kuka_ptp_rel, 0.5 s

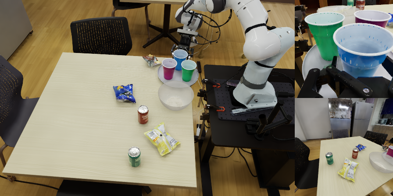R joints -57 63 -8 -84 44 80 15, 351 -316 70, 22 92 -31, 97 -22 1, 86. Camera 467 919 1077, 5 -66 -75, -100 -8 0

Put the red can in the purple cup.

PTP_REL {A1 -1.33, A2 -7.73, A3 -1.00, A4 -1.27, A5 -0.91, A6 -4.43, A7 2.86}
GRIP(86.6)
